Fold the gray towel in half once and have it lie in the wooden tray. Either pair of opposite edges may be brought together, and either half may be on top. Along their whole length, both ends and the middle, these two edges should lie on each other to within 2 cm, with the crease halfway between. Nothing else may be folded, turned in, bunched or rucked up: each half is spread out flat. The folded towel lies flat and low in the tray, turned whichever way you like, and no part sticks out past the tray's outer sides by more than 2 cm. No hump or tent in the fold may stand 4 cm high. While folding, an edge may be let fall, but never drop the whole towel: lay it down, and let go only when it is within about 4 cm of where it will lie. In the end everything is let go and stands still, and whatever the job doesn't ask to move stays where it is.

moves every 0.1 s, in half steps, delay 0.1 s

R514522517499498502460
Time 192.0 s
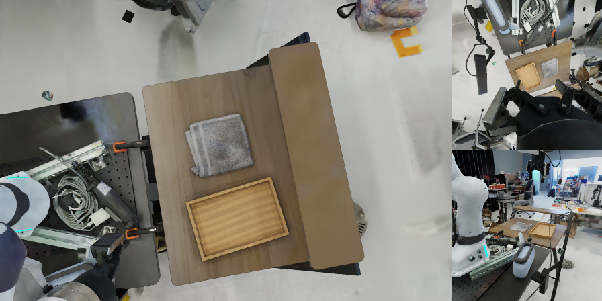C583 R457677217512598518506481598089e332604234

R529542534496494502460
R554576560493492502460
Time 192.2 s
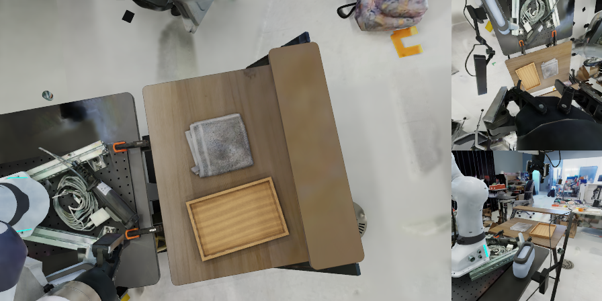C583 R457678218511598518505481598081e332604234

R574602579492490504460
R586618591491488505470
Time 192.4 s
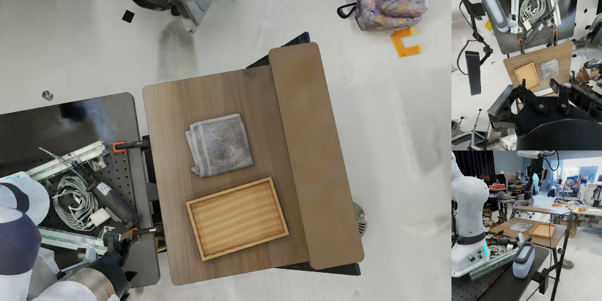C583 R460683222511598517503483598061e336603234

R590626592491488505480
R591628591491488505490
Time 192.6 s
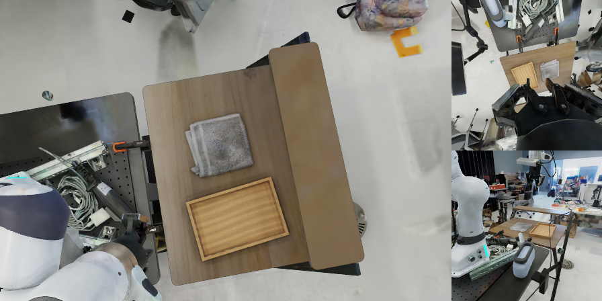C583 R464689228509598515500485599046e340601234

R591628588492490504500
R588628585492490504500
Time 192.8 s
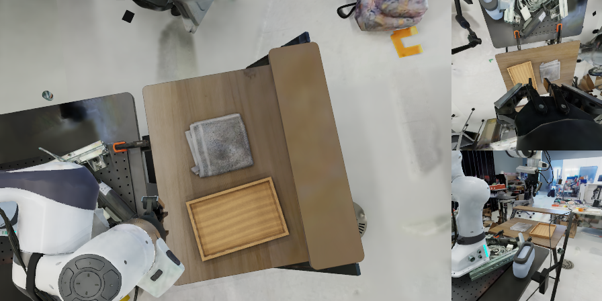C583 R471701237507599512495489599036e352600235

R589626584492490504500
R592626581492488504500
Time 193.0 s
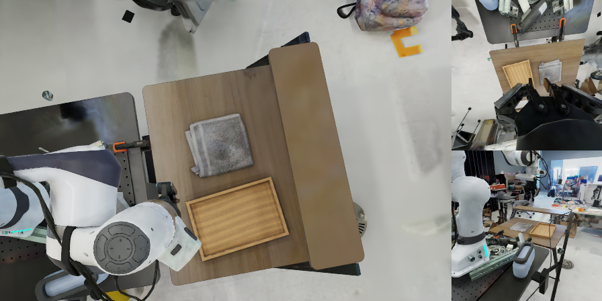C583 R476711243505599509492491599036e362599237

R596628582492488504500
R594634580492490504500
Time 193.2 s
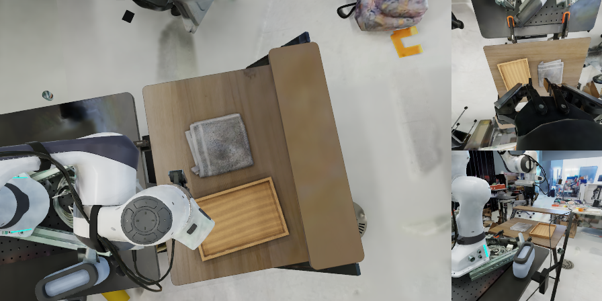C583 R481721249504600507488494599036e373600240

R593640579492490506500
R588648573491490505500
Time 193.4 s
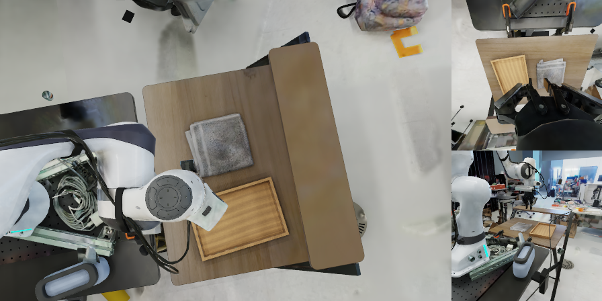C583 R486731255503600505484496599036e384603243

R587652567492488504500
R576644552493492502500
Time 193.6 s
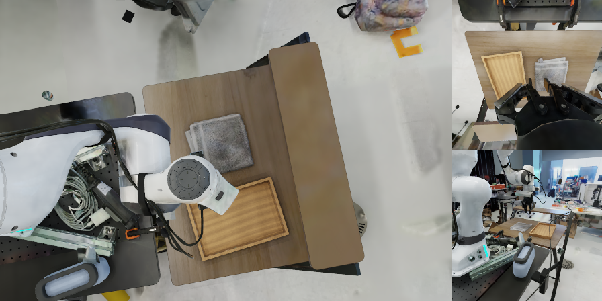C583 R491741260501600503481497598036e394607247

R567634542494494501500
R552606528
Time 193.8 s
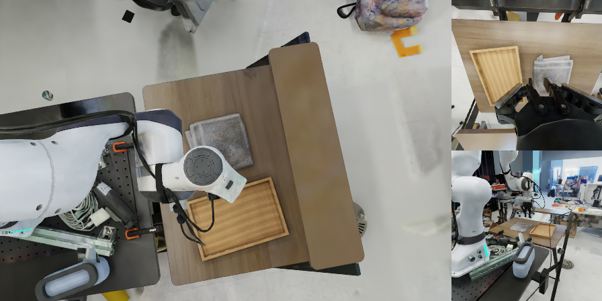C583 R494750264500600502479498598036e402611250

R543582520
R534546512
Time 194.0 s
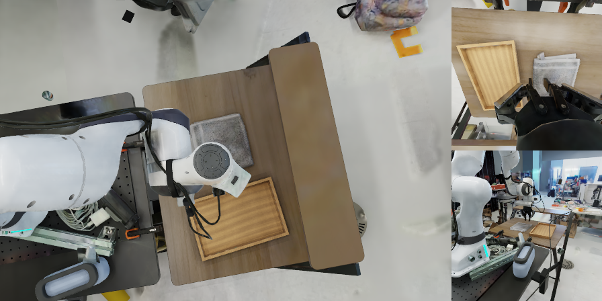C583 R496760266499600500478499597036e410617252

R529520509
R523502506
